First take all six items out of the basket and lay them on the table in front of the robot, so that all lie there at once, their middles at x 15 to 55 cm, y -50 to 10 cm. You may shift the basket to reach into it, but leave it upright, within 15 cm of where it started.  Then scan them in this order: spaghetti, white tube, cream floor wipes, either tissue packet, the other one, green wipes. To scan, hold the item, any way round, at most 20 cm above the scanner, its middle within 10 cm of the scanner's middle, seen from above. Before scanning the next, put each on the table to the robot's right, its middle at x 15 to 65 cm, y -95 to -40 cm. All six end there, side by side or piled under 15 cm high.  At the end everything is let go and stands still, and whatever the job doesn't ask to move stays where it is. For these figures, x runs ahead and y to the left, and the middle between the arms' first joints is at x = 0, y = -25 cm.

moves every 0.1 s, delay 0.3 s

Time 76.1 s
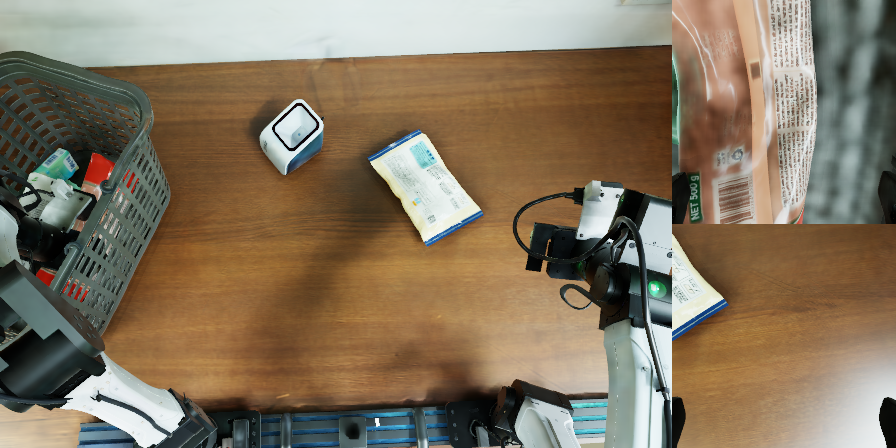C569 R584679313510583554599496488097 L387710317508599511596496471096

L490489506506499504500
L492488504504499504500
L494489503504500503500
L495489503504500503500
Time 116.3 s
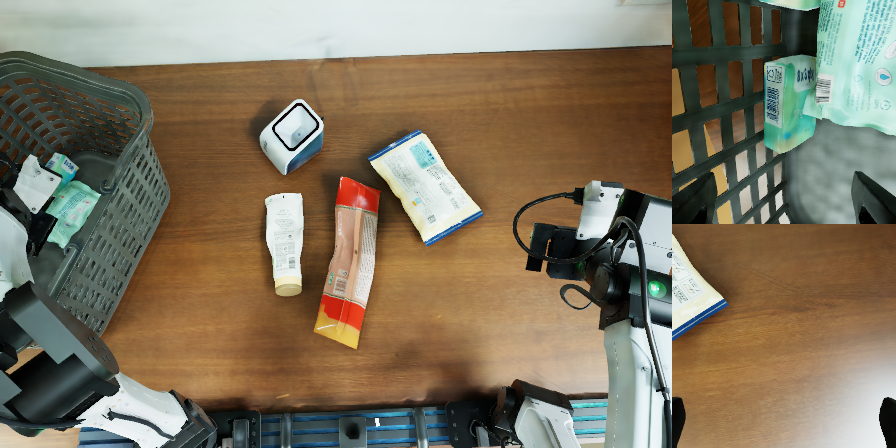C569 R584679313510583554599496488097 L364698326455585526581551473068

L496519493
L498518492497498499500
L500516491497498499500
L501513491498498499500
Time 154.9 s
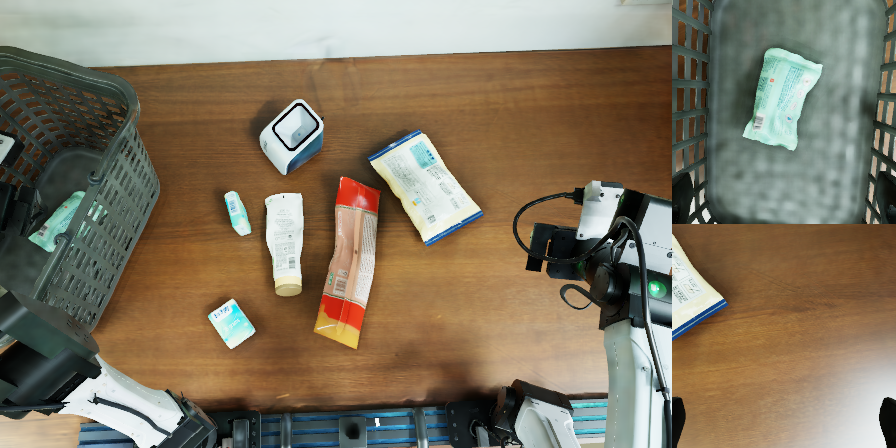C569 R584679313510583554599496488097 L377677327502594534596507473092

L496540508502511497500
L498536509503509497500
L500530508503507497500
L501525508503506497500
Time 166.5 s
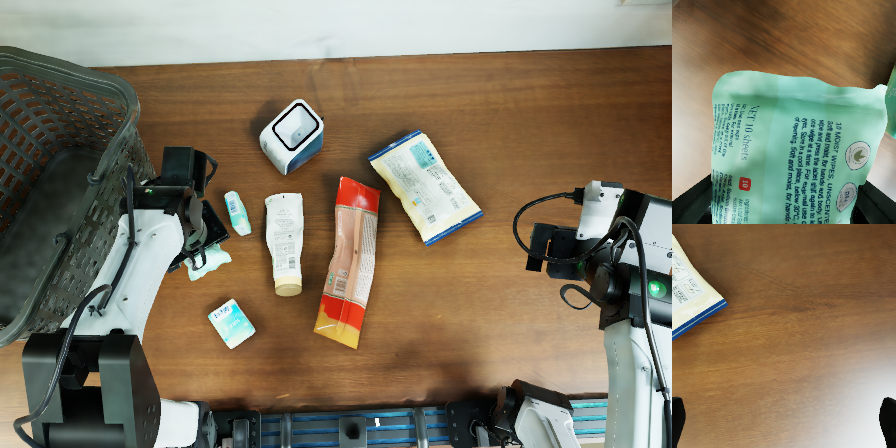C569 R584679313510583554599496488097 L436709322485598516581503558062

L489526489496497501490
L491522488496497501490
L492521488496498502490
L493521488496498502490
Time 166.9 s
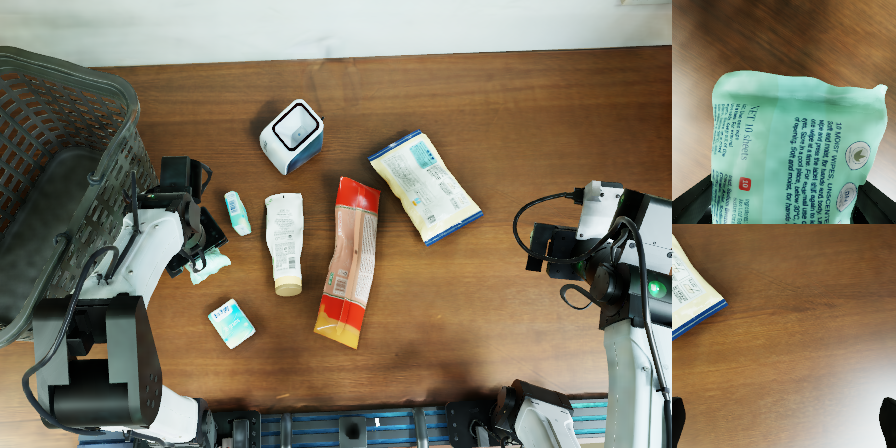C569 R584679313510583554599496488097 L434718322487598513579502562062

L493520487496499502490
L493518487496499502490
L492518487497499502490
L492518487497499503490
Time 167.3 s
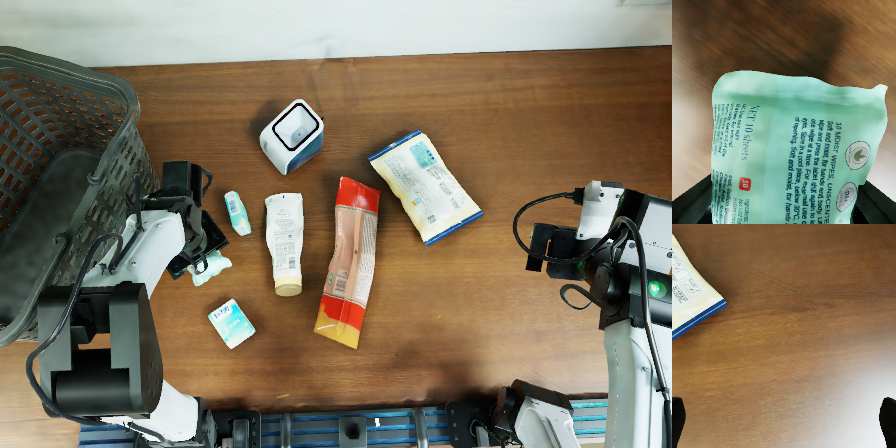C569 R584679313510583554599496488097 L434722322488598513579502562062

L492516486496499503490
L492513487496499503490
L492510488496499503490
L492509488496499503490
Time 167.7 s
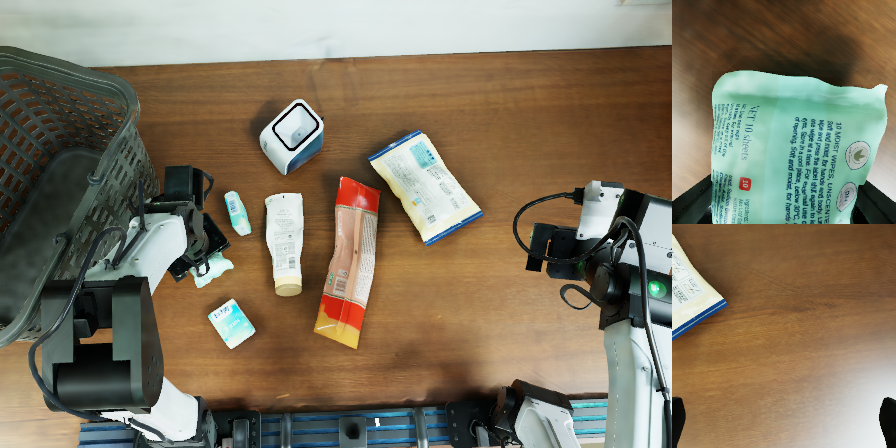C569 R584679313510583554599496488097 L434725322488598513579501562062

L492509488496499503490
L492509488497499503490
L492507490497499503490
L493505491498499503529
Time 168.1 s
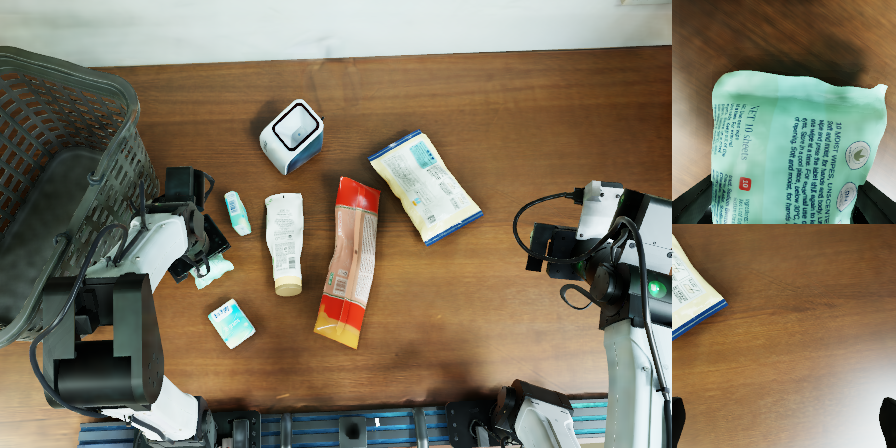C569 R584679313510583554599496488097 L434725322488598513579502562062

L494505492497499502529
L496503494498499501522
L499499502
L501498502
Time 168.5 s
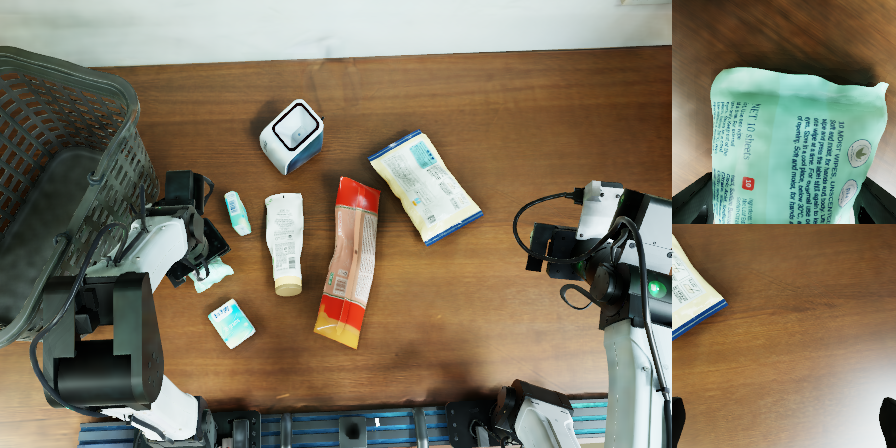C569 R584679313510583554599496488097 L432728319486599510578505563089

L501498502
L501498502
L501498502
L501498502
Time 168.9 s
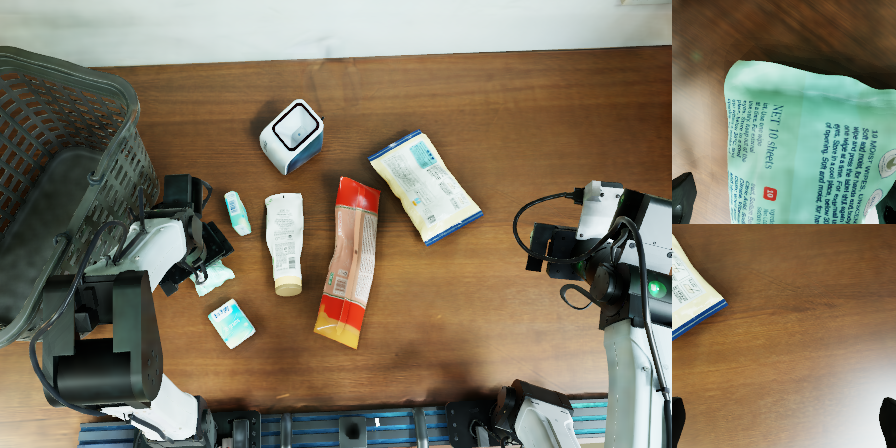C569 R584679313510583554599496488097 L432728319485598510577505563090

L501498502
L501498502
L501498502
L501498502
L501498502
L501498502
L501498502
L501498502
L501498502
L501498502
R488502499499500500500 L501486504
R475505498497501501500 L500474505
R465508496496503501500 L502462508
R464511494495506502500 L503456511505500501500
R465512493495508501500 L504456509505500501500
R467514493494510501500 L507456505506501502500
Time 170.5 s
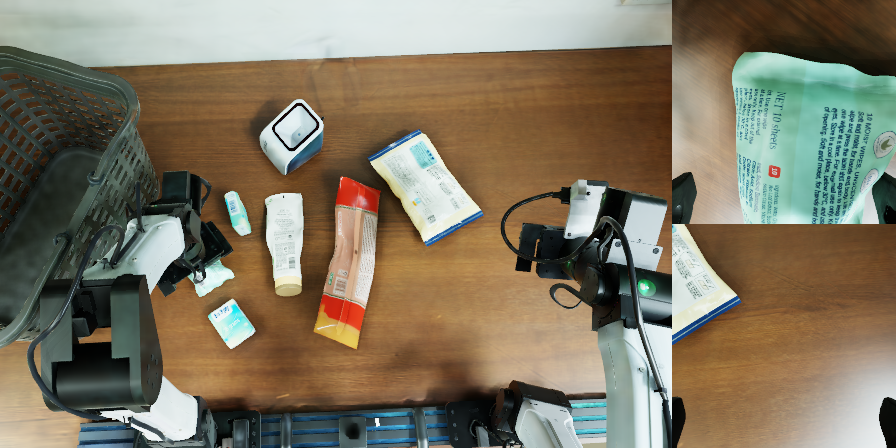C569 R574680313507585552600496493097 L432720318486599507578507563090

R468515494493511501500 L509456502507501504500
R468514495494511501500 L510455499508501505500
R481507498497510501500 L506468502506500504500
R480503500499510501500 L502468499507500505500
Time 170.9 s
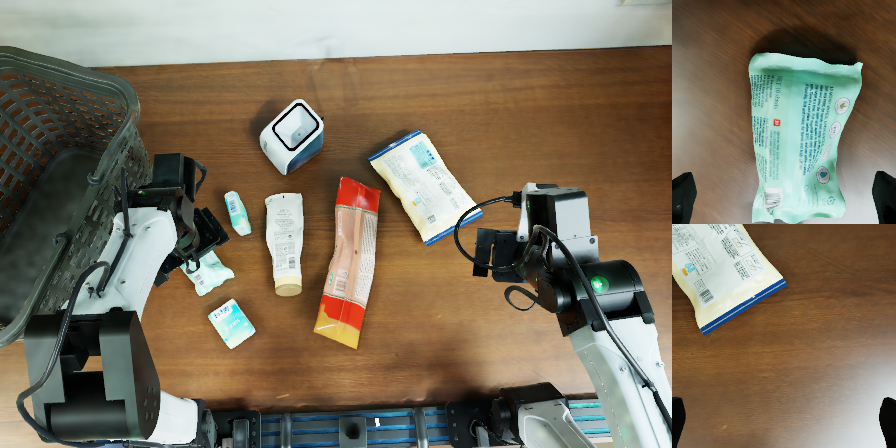C569 R560684311506589545600496493097 L435706318484598511579506560090

R474502501499509501500 L500465495508501506500
R464503501498508501500 L500457492510502507500
R476499502500508501500 L499465498510501505500
R476499503500508502500 L496467497510502506500
